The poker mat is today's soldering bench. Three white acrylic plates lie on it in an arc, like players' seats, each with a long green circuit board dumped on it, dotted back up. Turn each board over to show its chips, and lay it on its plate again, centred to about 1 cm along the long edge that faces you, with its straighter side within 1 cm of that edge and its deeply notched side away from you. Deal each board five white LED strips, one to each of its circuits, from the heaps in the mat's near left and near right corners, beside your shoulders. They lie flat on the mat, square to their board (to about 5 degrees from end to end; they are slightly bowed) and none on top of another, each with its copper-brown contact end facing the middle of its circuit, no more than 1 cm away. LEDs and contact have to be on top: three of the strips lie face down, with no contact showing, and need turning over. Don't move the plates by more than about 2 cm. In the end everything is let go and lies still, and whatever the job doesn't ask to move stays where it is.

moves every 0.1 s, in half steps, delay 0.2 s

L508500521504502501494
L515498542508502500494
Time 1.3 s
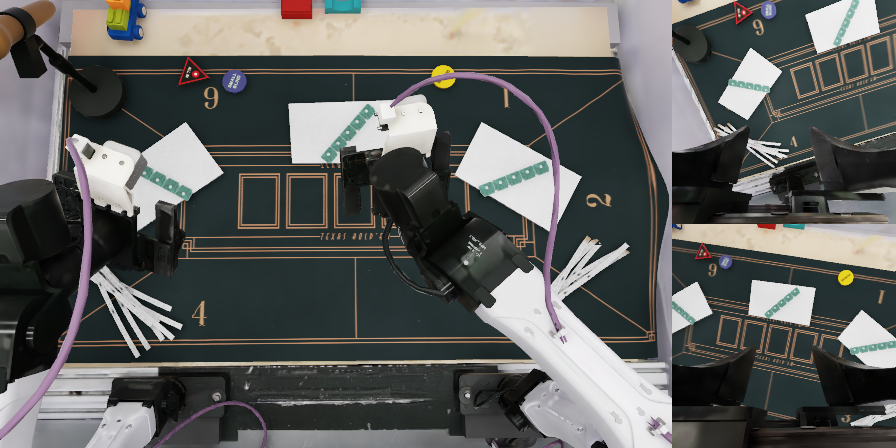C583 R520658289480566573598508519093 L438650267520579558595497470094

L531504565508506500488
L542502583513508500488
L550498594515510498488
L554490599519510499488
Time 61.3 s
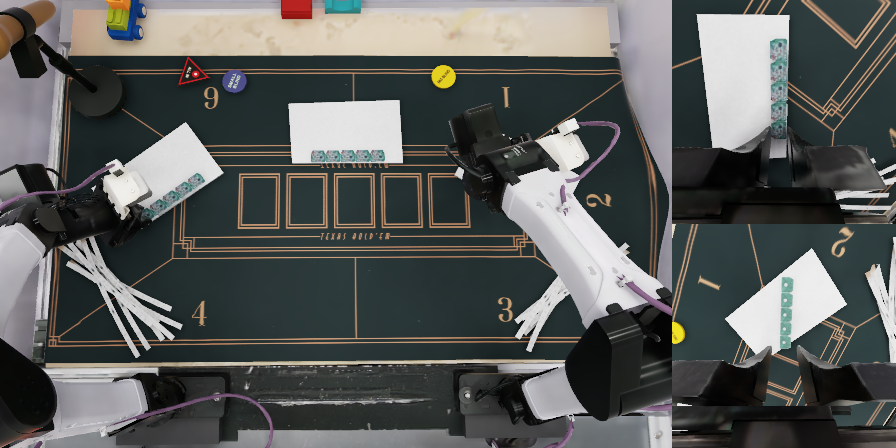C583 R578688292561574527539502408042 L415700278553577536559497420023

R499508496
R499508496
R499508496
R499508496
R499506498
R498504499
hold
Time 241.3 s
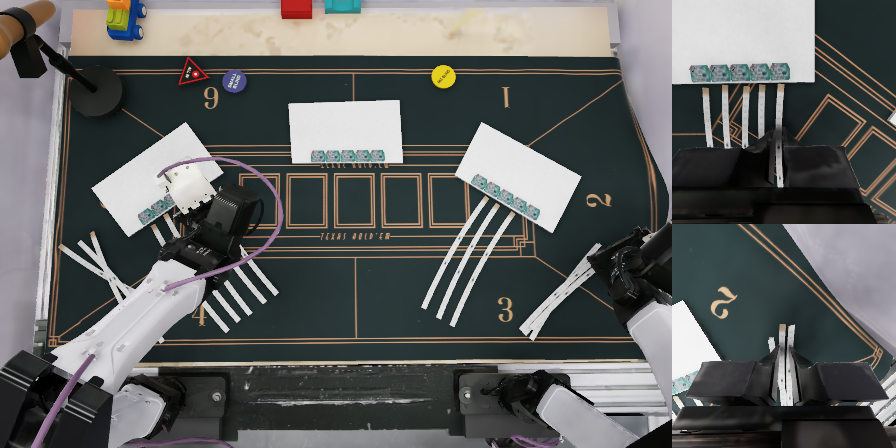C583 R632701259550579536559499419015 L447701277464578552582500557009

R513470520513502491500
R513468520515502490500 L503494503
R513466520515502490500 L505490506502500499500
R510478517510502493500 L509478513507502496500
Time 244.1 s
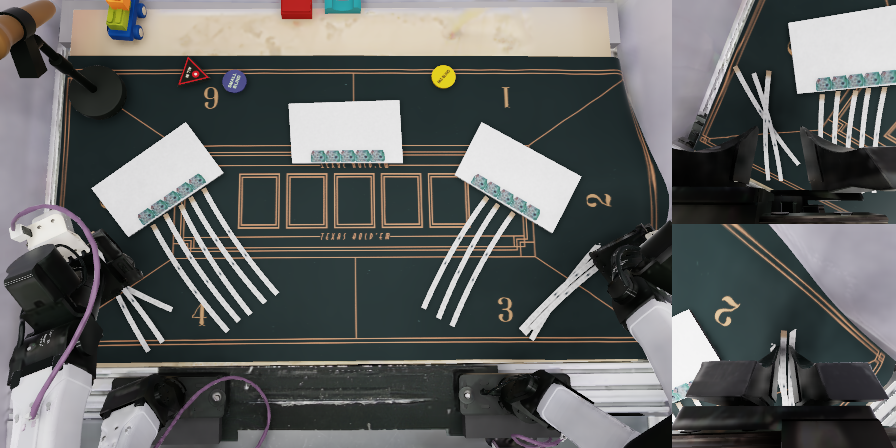C583 R634701261552576538558500418015 L403689251468581550586503550065

R503508503 L498490499511508497500
R501508504 L498490501511504497500
R501508504 L494488500511502497500
R501508502 L494488500511500499500
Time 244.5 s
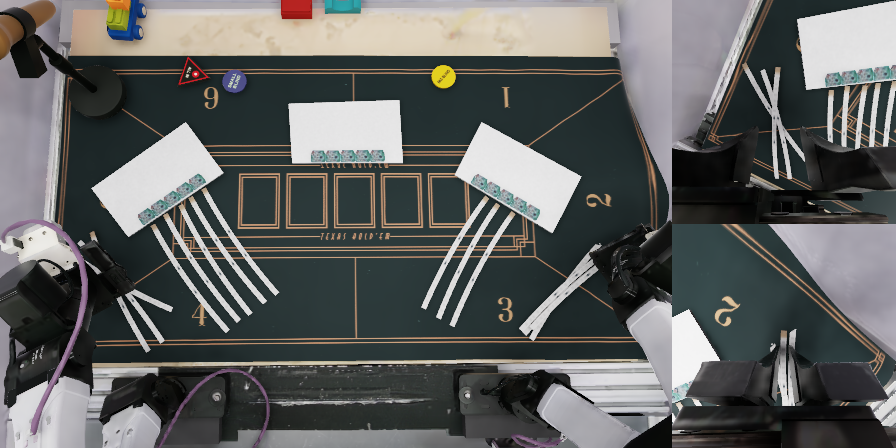C583 R634701261552576538558500418015 L400689248469580551587503549065

R503508503 L494486500513500500500
R503508503 L494488500513500500500
R501508502 L495488503513500498500
R501508504 L500488508511502497500
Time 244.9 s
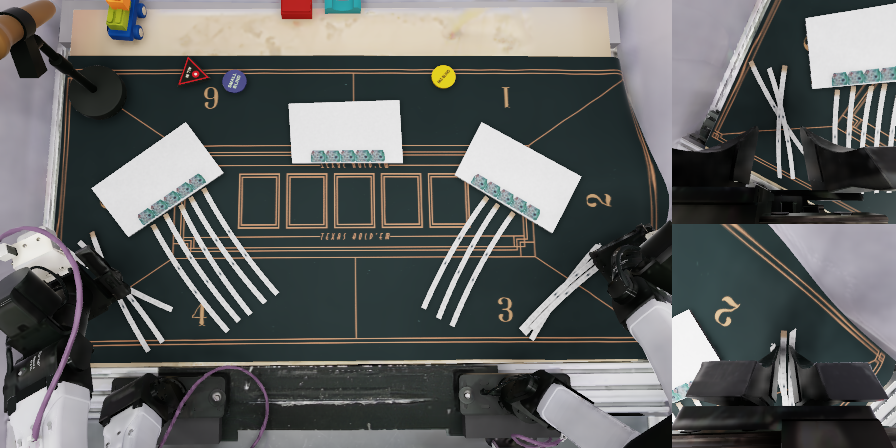C583 R634701261553576538558500418015 L398689245466579551586503551065

R501508504 L505490512511504497500
R503508503 L506488514511506497500
R503508503 L506488514511506497500
R501508502 L506486516511506497500
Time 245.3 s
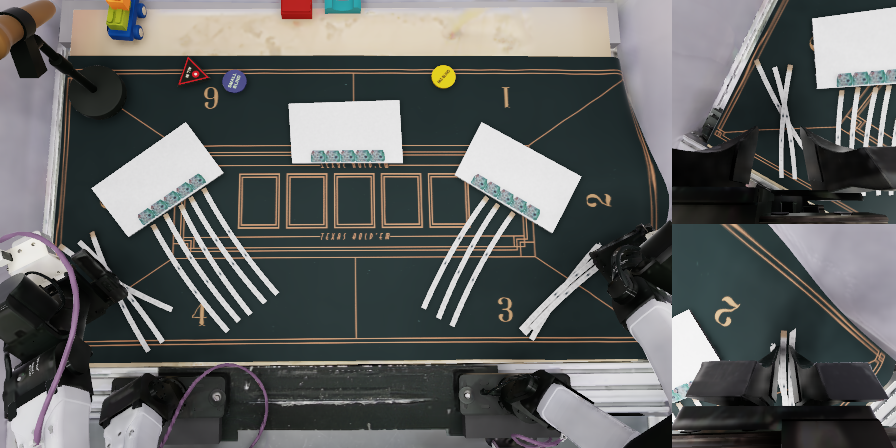C583 R634701261553576538558500418015 L397689244465579550585503553065

R501508504 L504488514509504496500
R501508504 L501492511507502498500
R501508502 L500492508
R501506502 L498494508
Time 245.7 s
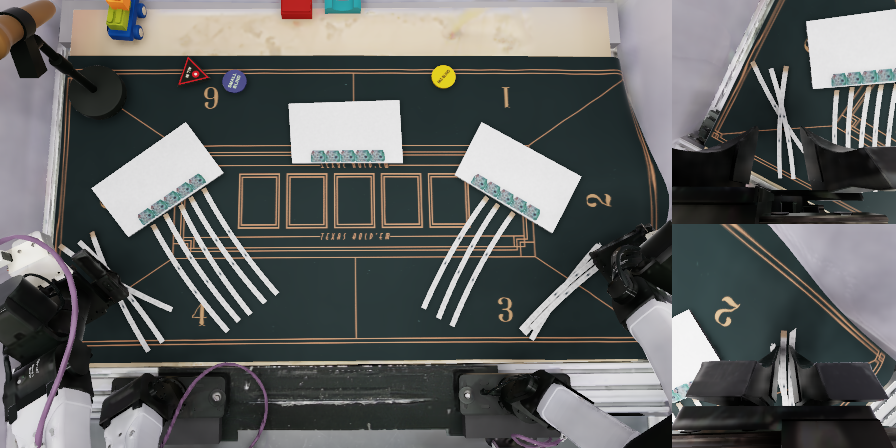C583 R634701261553576538558500418015 L398689245468578553586501551065

R501508502 L496494507
R501508502 L494494505
R501508502 L497496503
R501508502 L497496503
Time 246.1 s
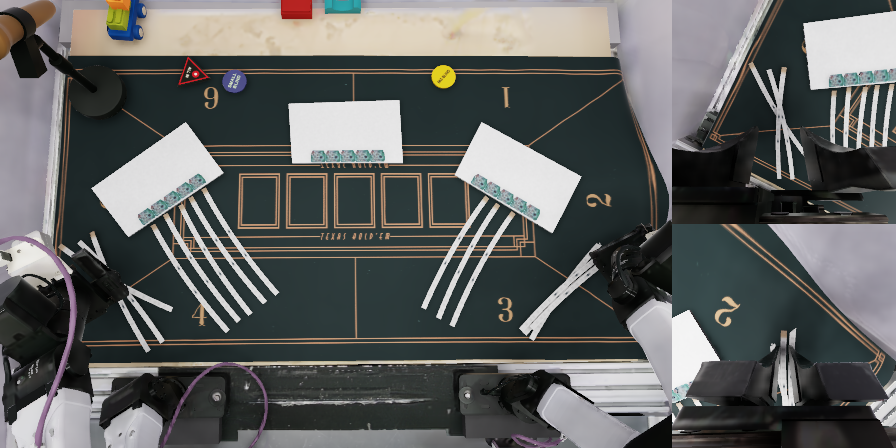C583 R634701261553576538558500418015 L398688246468578554586499551065

R501508502 L498498501
R501508502
R501508502
R501510502498500501500 L497500503503502503494
R501512502 L496500505505506504494
R501514502 L497510503507508506488
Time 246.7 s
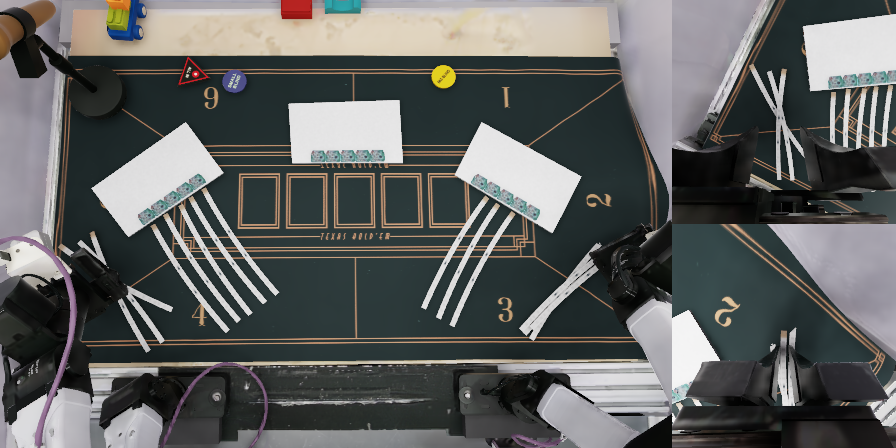C583 R634701261553576538558501418015 L398688246468577555586499551065

R501516502495500503500 L499524496508512507488
R501516504 L502542486505512506488
R501516502 L503548484503510505488
R501516502497500503494 L503546488498508501488
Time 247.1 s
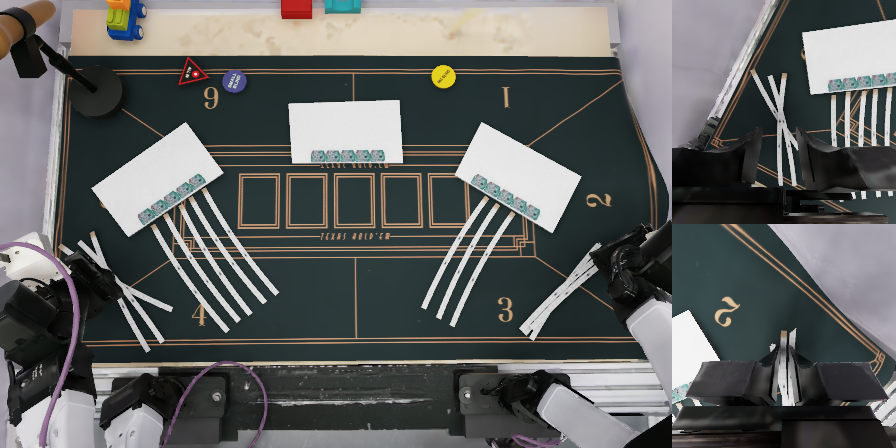C583 R634701261553576537558500418015 L397689246467574558587500550050

R501516502498500501494 L502544492496506499488
R501516504498500501492 L502536494495504496488
R495516509499498504494 L502534492495504496488
R497514510499498504495 L506526495495504496488
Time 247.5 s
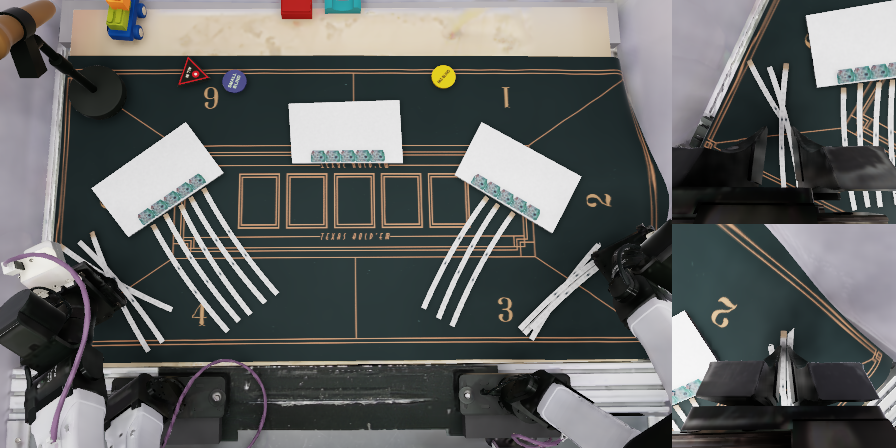C583 R634701260553577536557499418010 L397695244468574559588500548036

R498516508499498504495 L506522495497504497492
R499510510501498502495 L508522494
R500506513504498501504 L508522494
R500498515 L509524492
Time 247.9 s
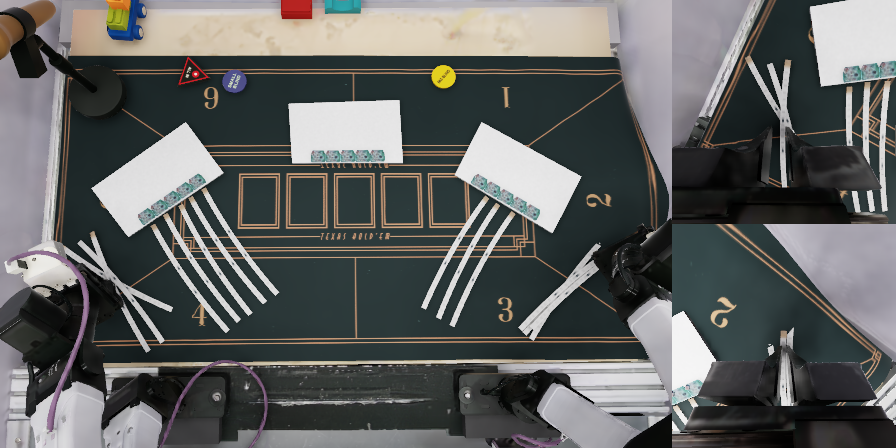C583 R634701260553577535557499418008 L397698244468575558588500548020

R502490515506498500500 L509526490495504496500
R500478513506500500500 L509524490495504496500
R498468508 L510522488495502496500
R490454514504502501500 L511518491495502496500
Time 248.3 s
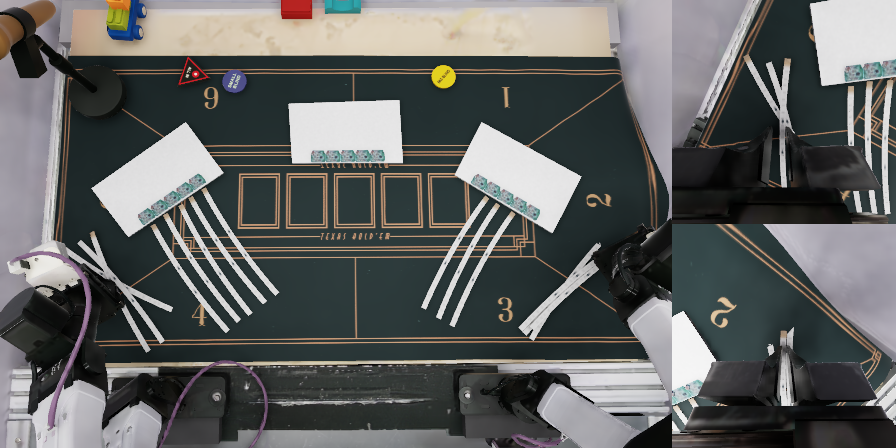C583 R634701260553577535557499418008 L397699244469575558588500548020

R482442518504504501500 L509518490495502496500
R478442531 L509516490
R474452532 L509516490
R476468526500502500500 L509514490
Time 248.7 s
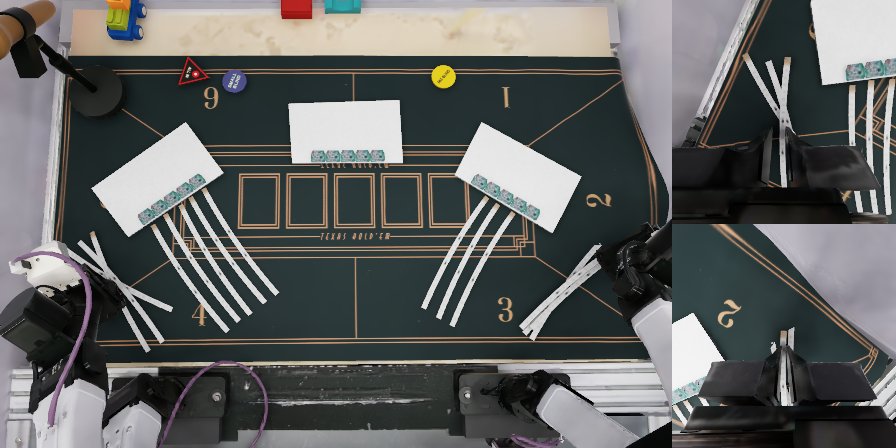C583 R634699261553577535556499417008 L397699244469576558588500548020

R480474519 L508510494
R485478514501502498500 L505506497
R489480516
R489482516502498499500
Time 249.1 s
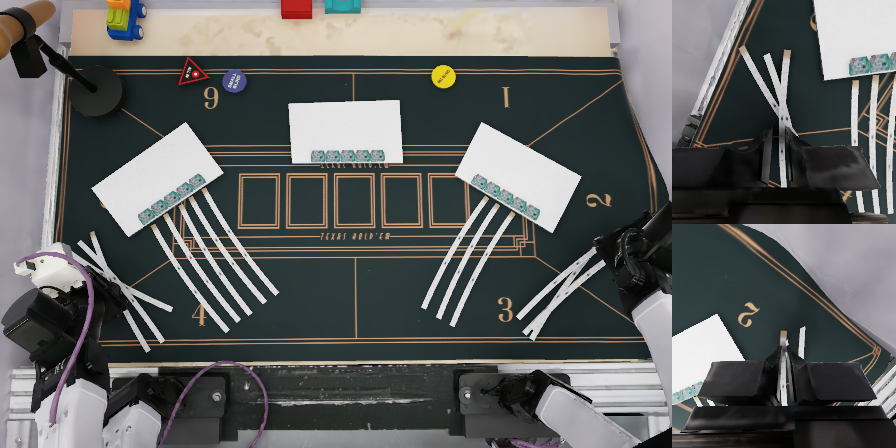C583 R631694266554576537556501417008 L398701243470577556588500548020

R490480520
R489478524502494499500
R489480522502494499500
R491484516
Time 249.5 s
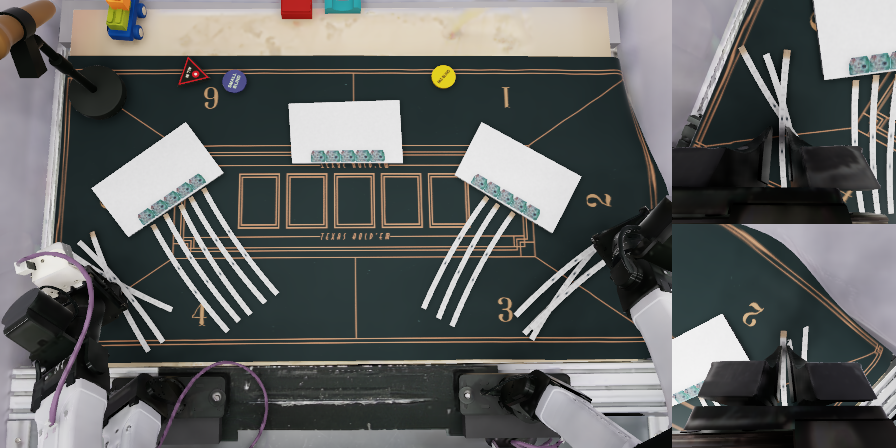C583 R629693267554576537556501417008 L398701243470577556588500547020

R493488510
R495488509
R495488509
R495488509
R496490507
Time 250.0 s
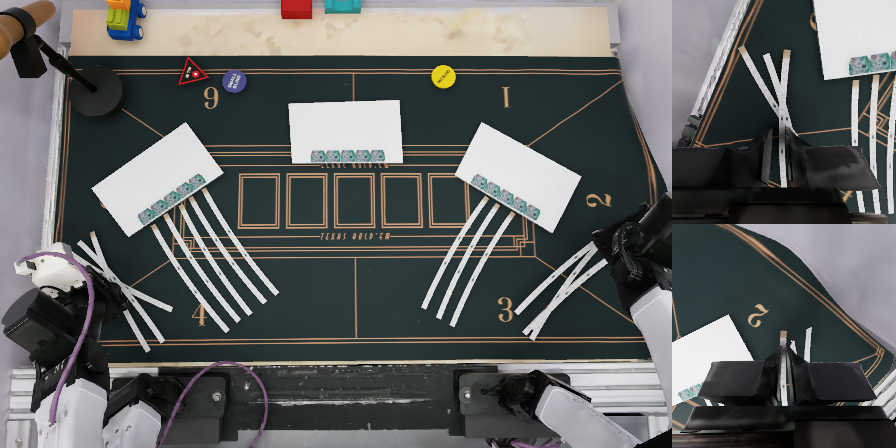C583 R629692269554575538557502418008 L398701243470577556588500547020

R497494503
hold
hold
hold
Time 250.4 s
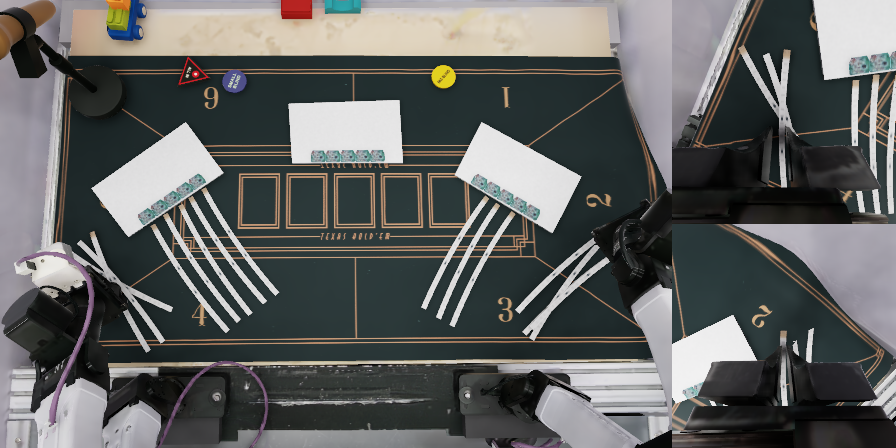C583 R628691270553575539558502418008 L398701243470577556588500547020

hold
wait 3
R485500502 L501500498500500500494
R470500502498498501500 L501500498500500500494
R441502503498490501500 L501500498500500500490
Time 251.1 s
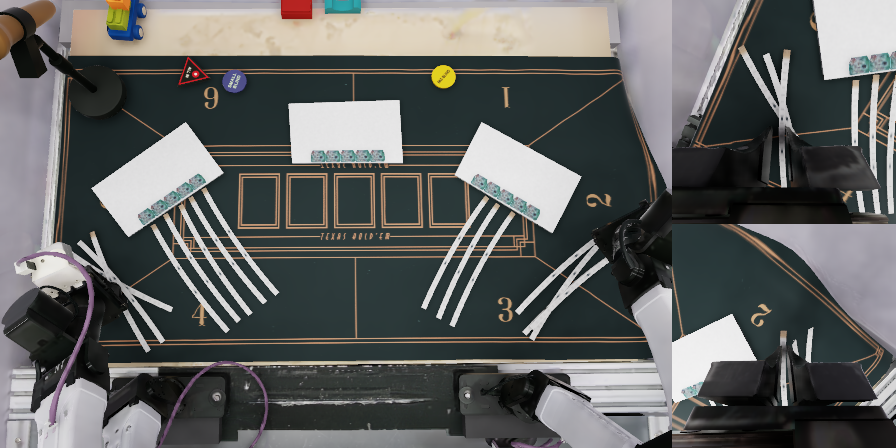C583 R628691270553575539558501418008 L398701243470577556588499547019

R423502500497486503500 L497500497499500502492
R425500499499486502500 L497500495499498504493
R421508493499486504500 L495500494497498503495
R421520485497486503500 L495500494497498503495
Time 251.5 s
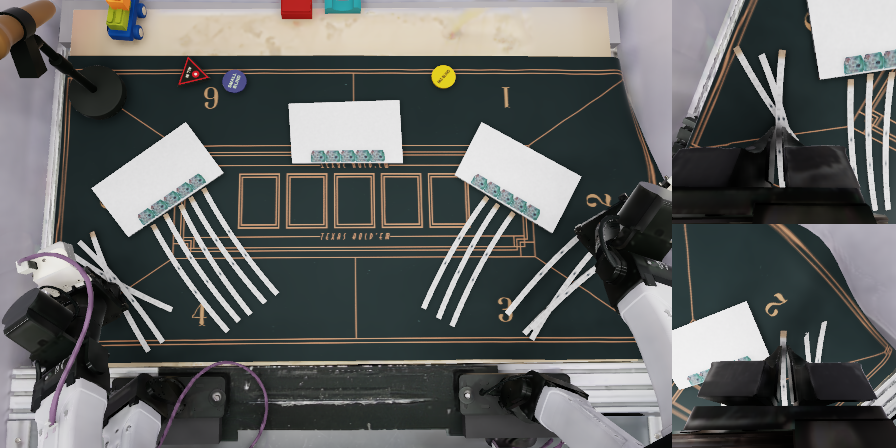C583 R619690273550576543564501424008 L399701244472577558589498546008

R412530480495484503500 L495500496498498501495
R411538478495480503500 L495498496499498502504
R414540479497480503500 L494496498
R433538478498484501500 L496494499
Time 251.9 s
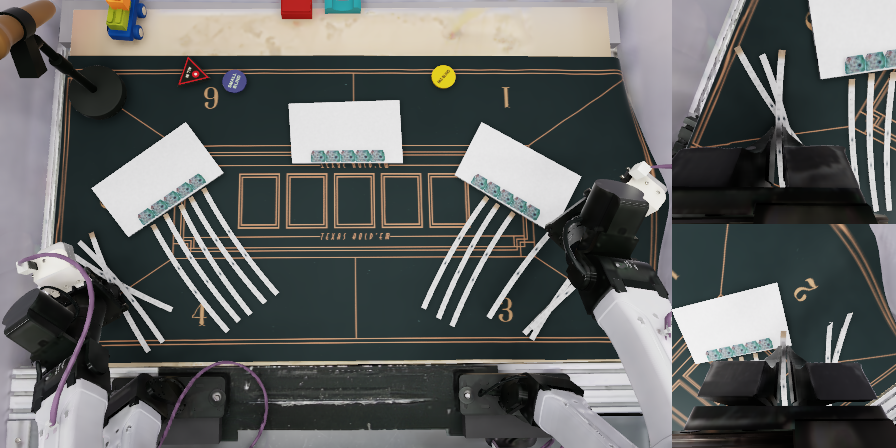C583 R605690275543575550574502432008 L398701243472577558589498546008

R454544487499490502500 L496488501501498502500
R473550494502492501500 L495480503
R491554489498498499500 L499466504500494500500
R499558481492500500500 L503452505501494498500
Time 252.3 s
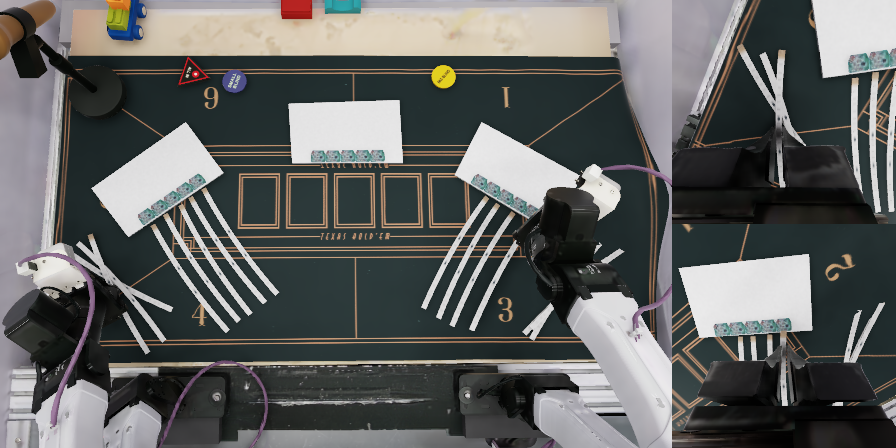C583 R594694274537576553581502441008 L398701242470577556588500547008

R504544480492502500500 L508442515502494499500
R504530485 L511436526509494498500
R504524485 L513442533511496499500
R505526483 L510450530511494499500
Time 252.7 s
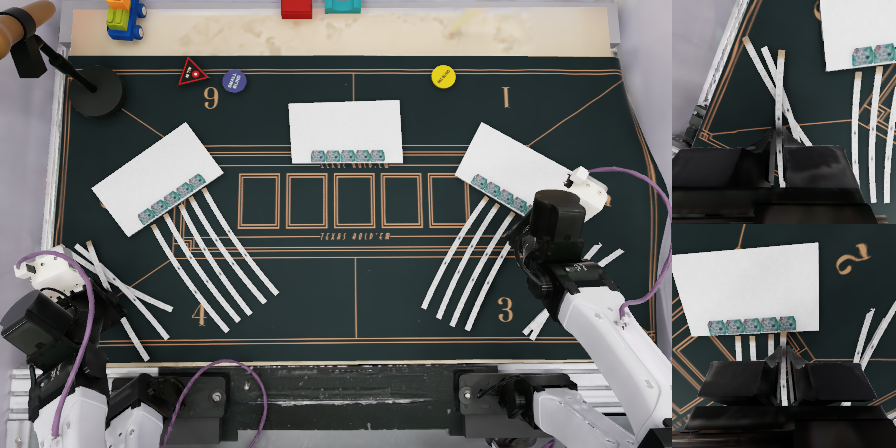C583 R592698274536577553582501443008 L399698240469580552587502548008

R506526481 L505454533513496500500
R506526481 L502454536515498500500
R506522481494502500500 L500452542516500501500
R505512489 L499452546518500501500
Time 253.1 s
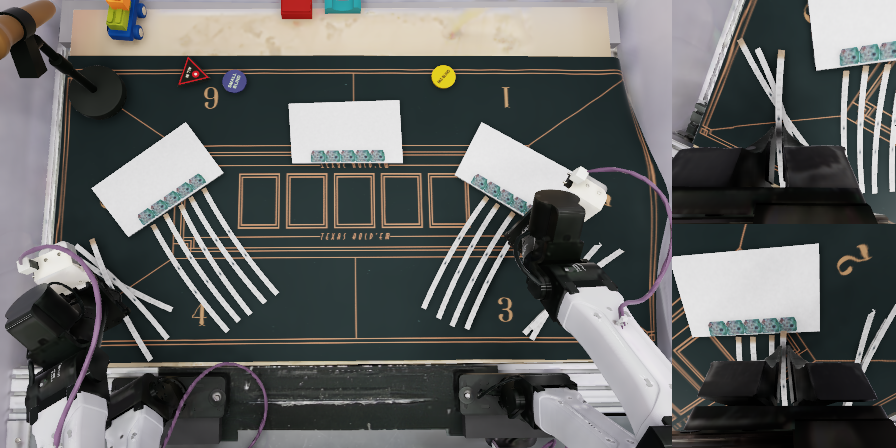C583 R592699274536577553582501443008 L402696240469581551588503548008

R503504497 L501450548520502504500
L498454543520500502500
L496456541518500501500
L493456538518498501500
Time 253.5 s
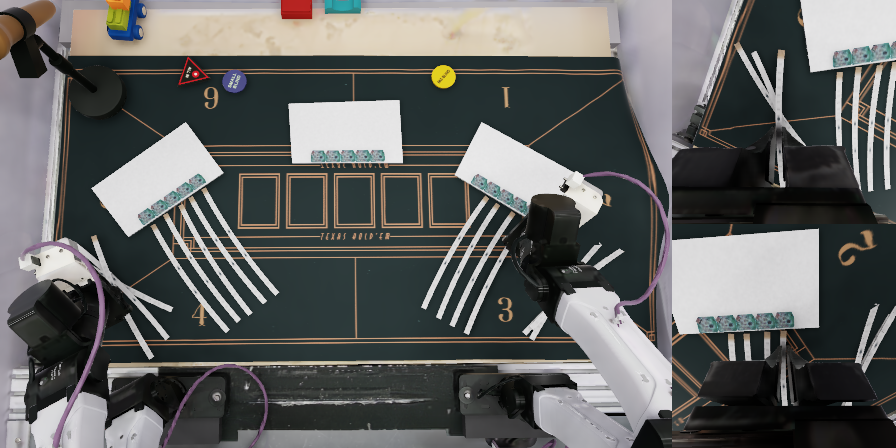C583 R593701272536578551582500443008 L403695242470580551588503547008

L491456537518498501500
L491458537518498501500
L493458538518498501500
L494464534516500501500
L497476524512500501500
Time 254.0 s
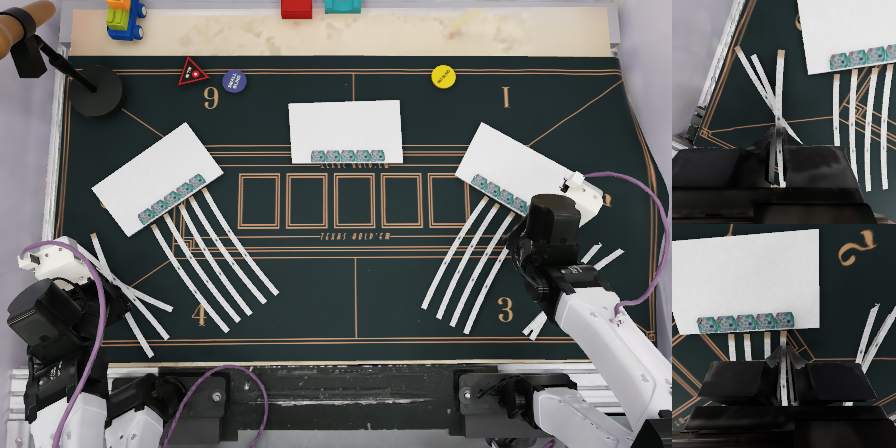C583 R593701272536578551582500442008 L403693243469579553588503547008

L500488515508500500500
L502494509
L500496506
hold
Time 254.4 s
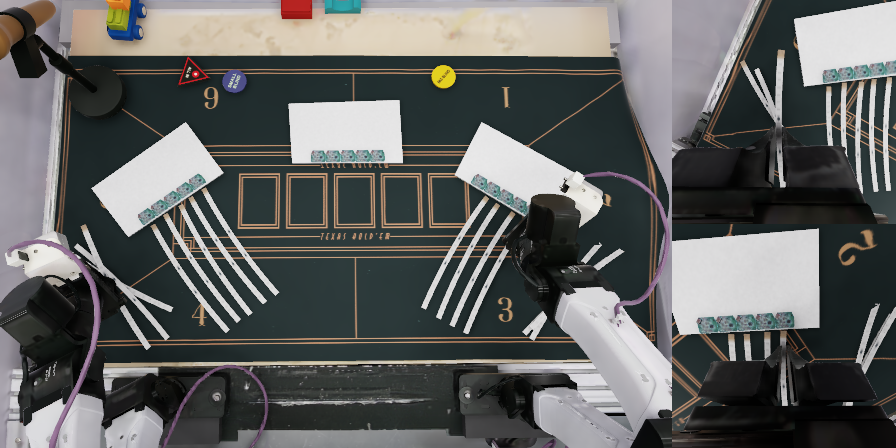C583 R593701272536578551582500442008 L402690246468576556587501548008

hold
hold
hold
hold
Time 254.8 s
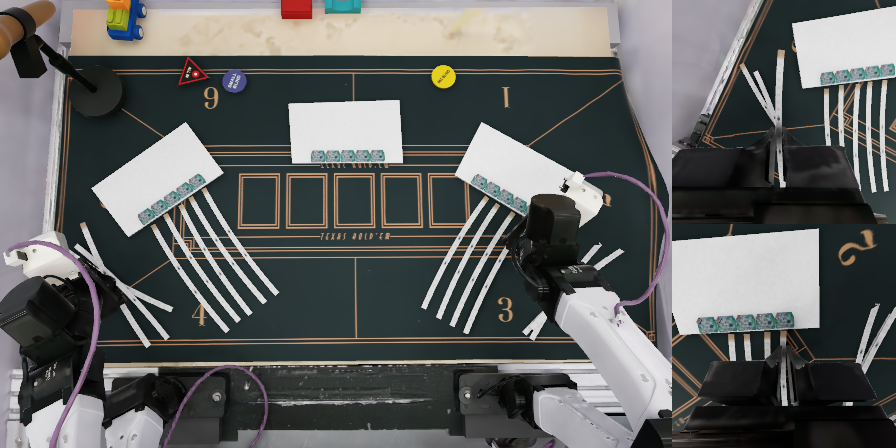C583 R593701272536578551582500442008 L402689247468575558588500548008

R501500498500500500514 L506498508
R501500498500500500513 L511496520499498498500
R500500500500500500510 L530492540497502497500
L543490554495502496500
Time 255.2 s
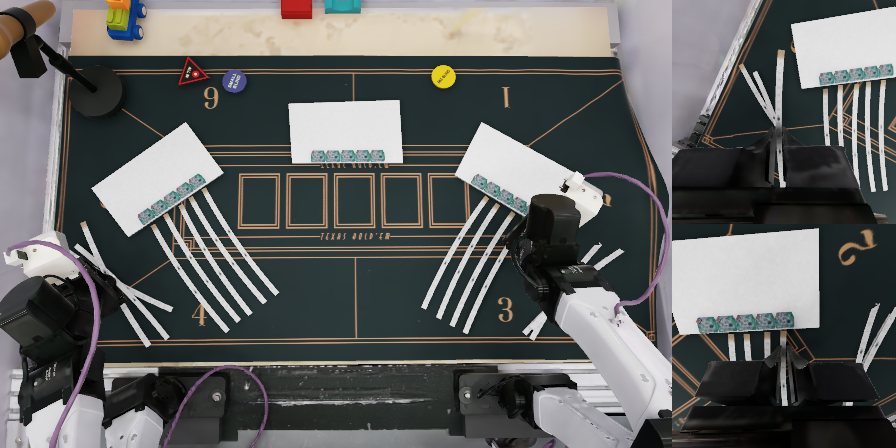C583 R593702272536578551582500442015 L403689248469575558588499547008

L541490552497502497500
R501496504 L542490550496500499500
R500494506 L545494546496500499500
R500492506504500499500 L552496551496502501500
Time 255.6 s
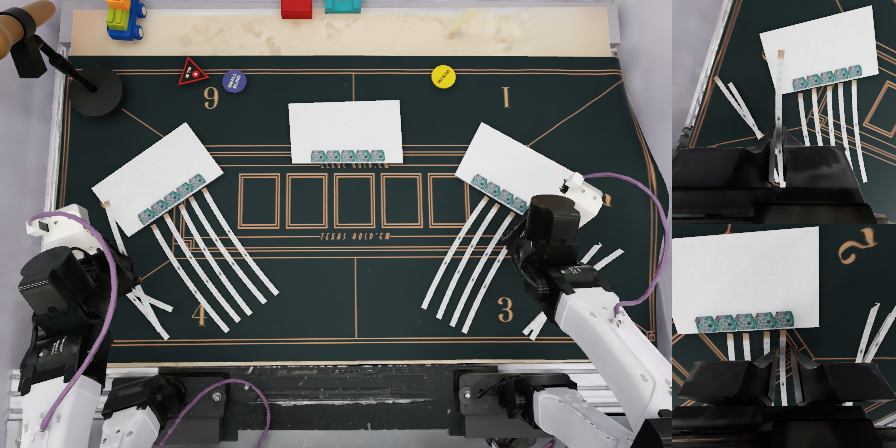C583 R593702272536578551582500442021 L411687257477577559592497540008

R498492506 L536500533
R499486512 L535500529497498503500
R499478516508500500500 L541502531497500503500
R500472521510500501500 L555502539495504503500
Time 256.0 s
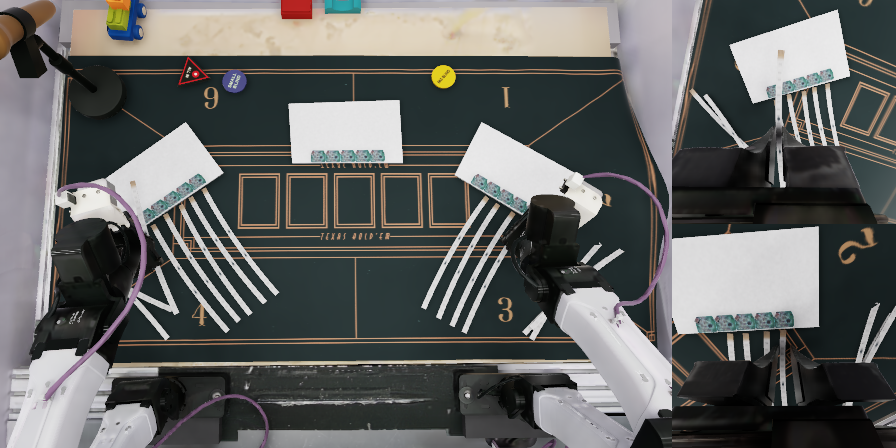C583 R593702272536578551582500442021 L421686264482578560594496534008

R500472521510500501500 L542504527
R501464523512498501500 L541504523497500503500
R505456524515498500500 L546506522498500506500
R507448527515498500500 L562508529498502506500
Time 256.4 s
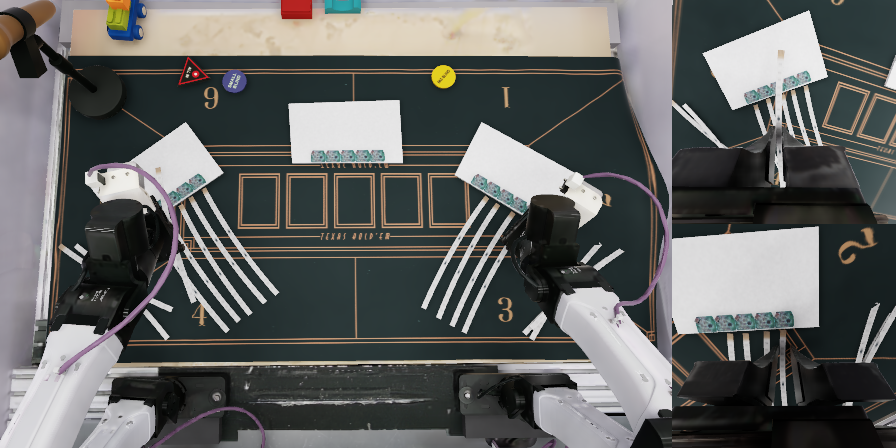C583 R593702272536578551582500442021 L430686270486579559596495529008

R505454524512498501500 L546508520496502505500
R517458513508498500500 L541508516498498506500
R530458503506500500500 L546508515500498506500
R541456495504500499500 L563512519498502508500
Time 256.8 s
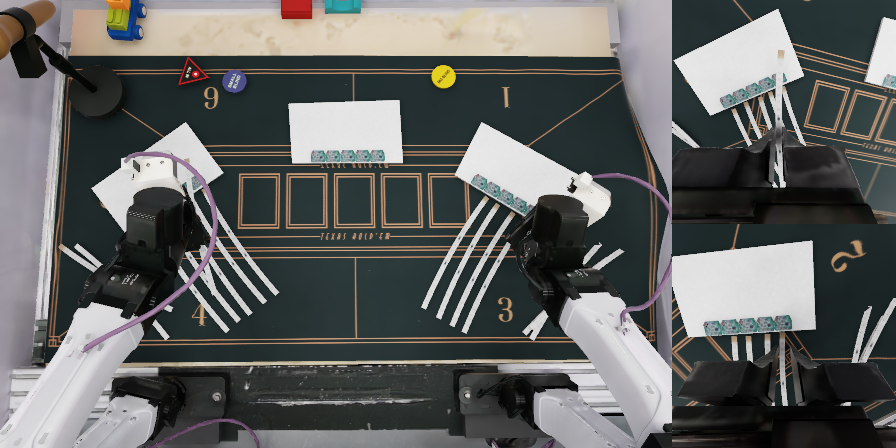C583 R594699273537576553581502441021 L441686274490580560597495523008

R530462498 L549512512498502506500
R534470485500498500540 L545512509500500506500
R539476472498500501540 L546512505500498506500
R556474458496504501533 L564514508500502508500
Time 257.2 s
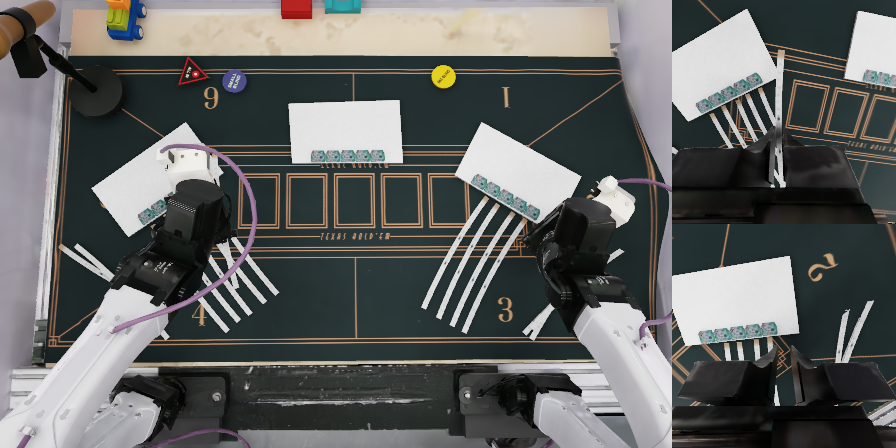C583 R600695271540575552578503437021 L451687277493580560598495518008

R539480468496500501506 L548512506500502508500
R533488460494498500500 L544514500500500508500
R534496449491498502500 L544516498502498509500
R543494438491502502500 L563518500502500509500
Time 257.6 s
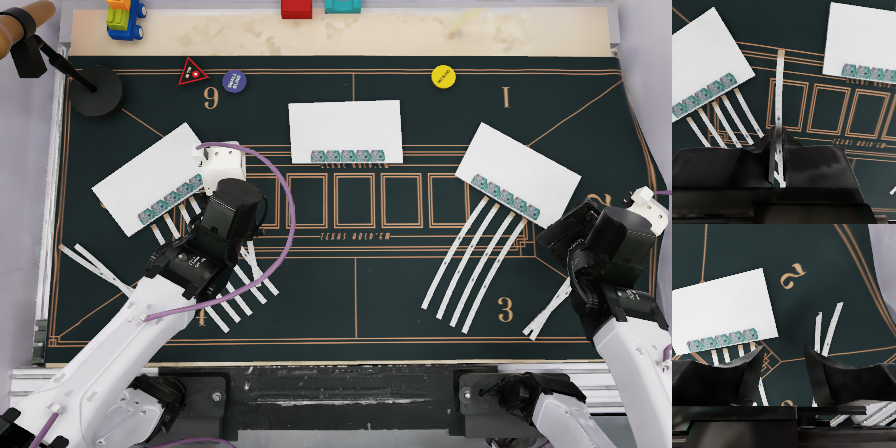C583 R609692266544575549573502432065 L463688278497580560599495512008

R535490452 L547518495502500509500
R525490457496500501500 L543518494502500507500
R521494456495500503500 L544516492504500507500
R528494446497504503500 L560518493504502507500
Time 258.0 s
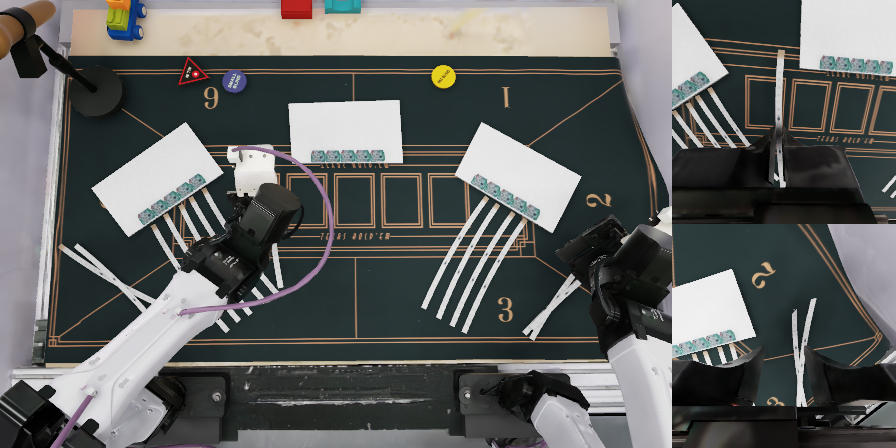C583 R617691258547577544568500427065 L474690278499580560600495507008

R523494459 L548516491504502507500
R512494472500500500500 L544520492504502507500
R504496485500496500500 L533522495504498507500
R504496487502498501500 L534522497504500507500
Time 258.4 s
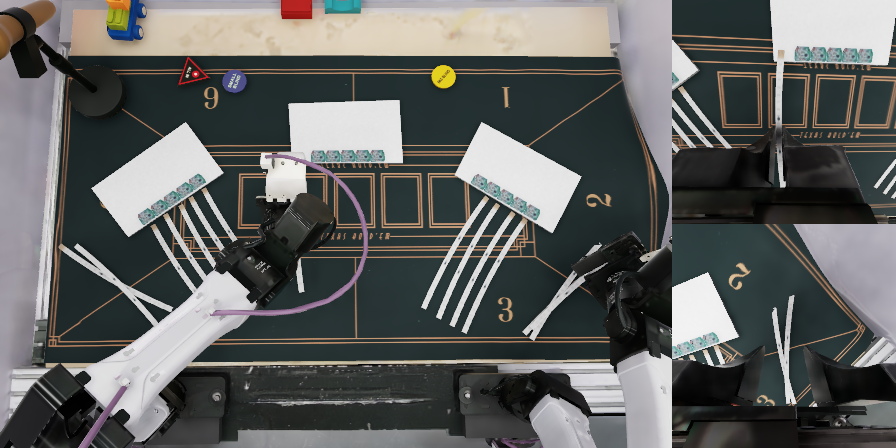C583 R622689251550577540563500422065 L485692276503579561600495502008

R505494489 L531522494504500507500
R502494494 L520524497504500507500
R498494499 L508526502504498507500
R494496500500494500500 L498528506504498509500
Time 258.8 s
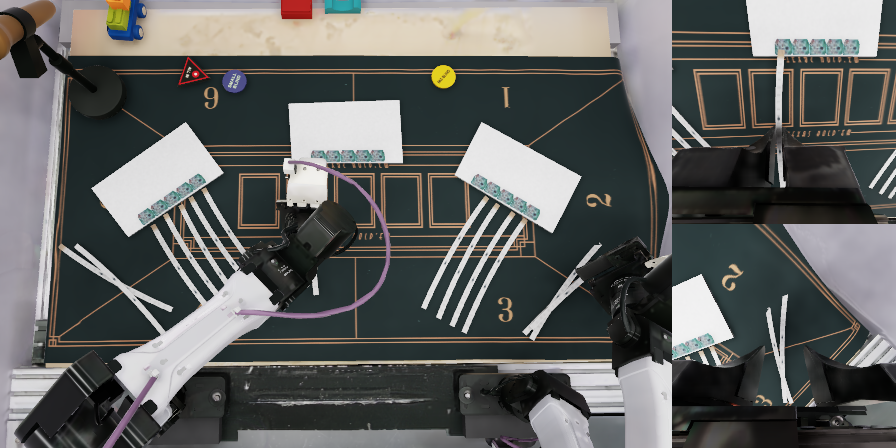C583 R624689249550577539561500421065 L492694275505579561600494499008

R494496500500494500500 L494528505504498509500
R496496501502494501500 L495522503504498509500
R496496501 L489522501503496511500
R495496503502494501500 L484524499500496513500
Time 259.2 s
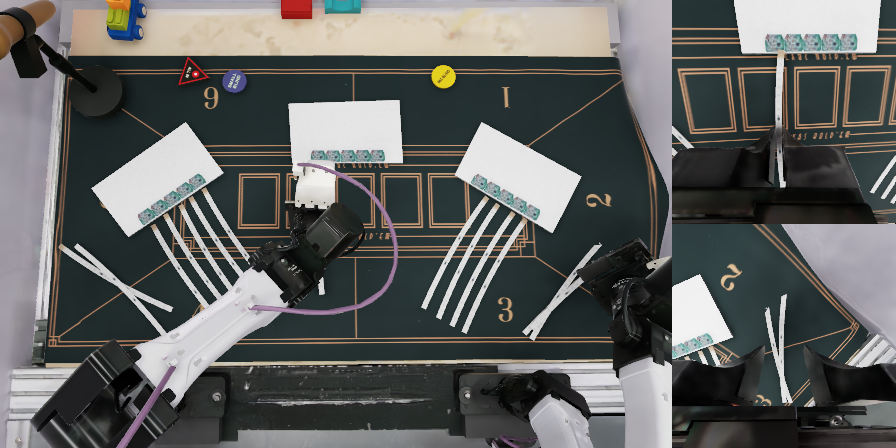C583 R624689249550577539561500421065 L495697275506579561600494498008

L477526500500496513500
L477522500500496513500
L479516500501496511500
L477514500501496511500
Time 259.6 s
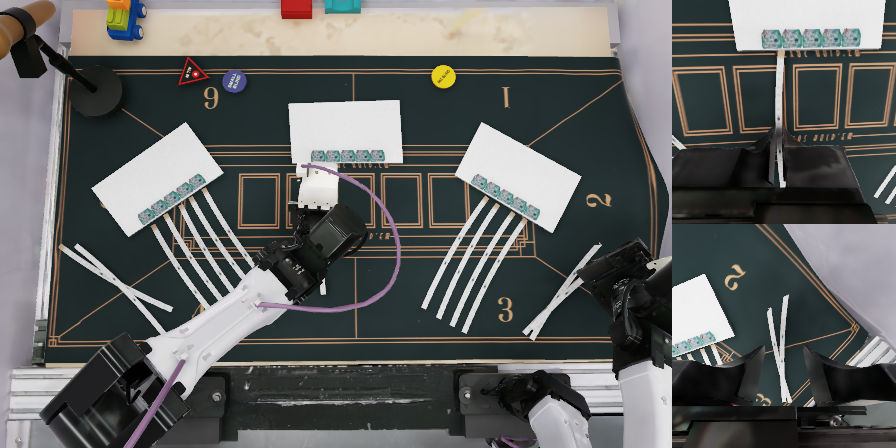C583 R624688249550577541563501422065 L496699275506579561600495497008

L475514499501496511500
L475514499500496513500
L476516497499496512500
L476514495499496512500
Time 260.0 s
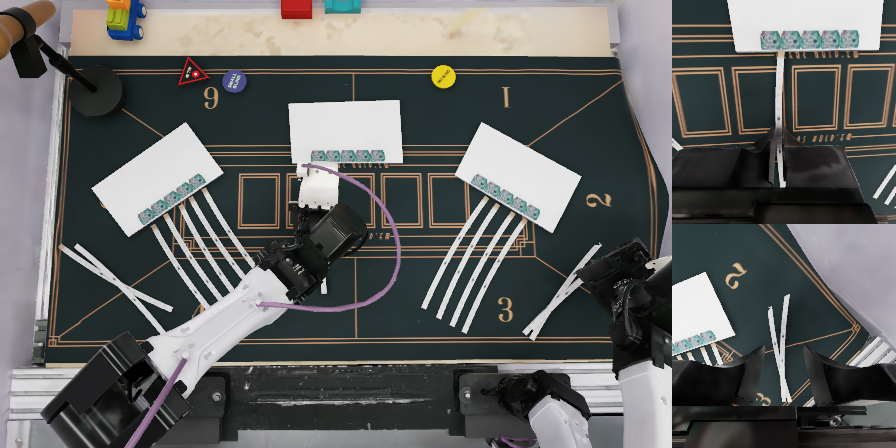C583 R623689249549577541564501423065 L496699276506579562600494498008

L481512494499498510500
L485508494498498508500
L487508494
L490508493
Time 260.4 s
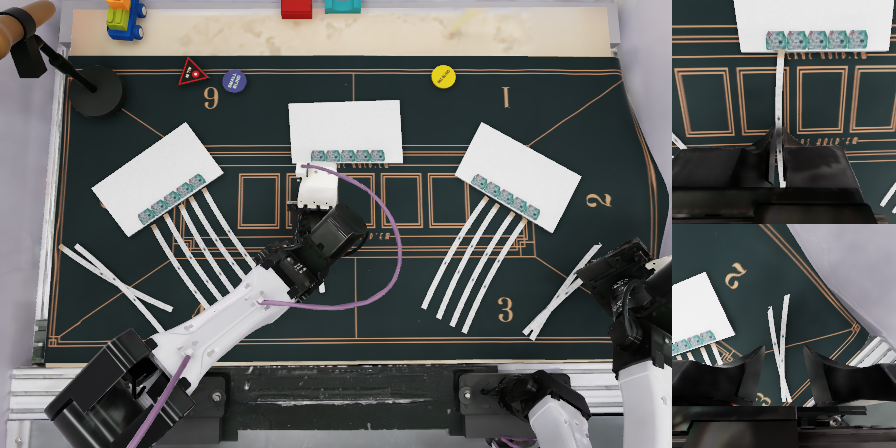C583 R623689249549577541564501423065 L495700276502578562600498499008

L493506494
L497504495
L499504496
L499502498
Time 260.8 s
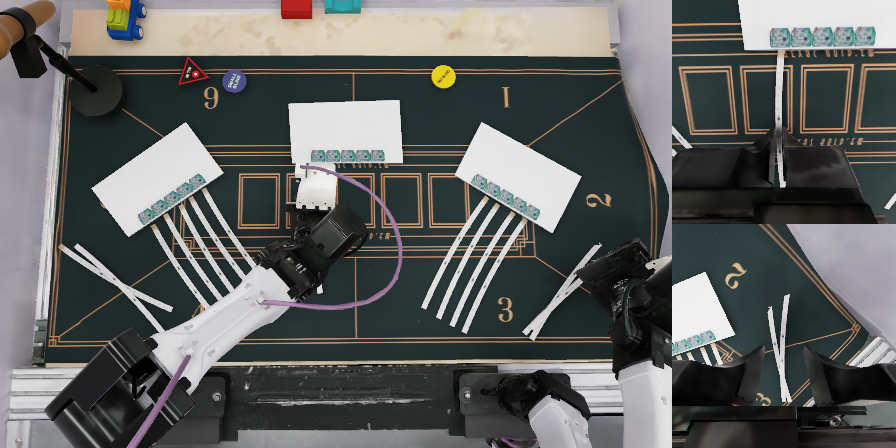C583 R623689249549577541564501423065 L494701276501579562600500500008

hold
R503502503503502497494 L499502498500502500514
R506502508508504494494 L501502498500502500513
R504514509510506493488 L501502498500502500511
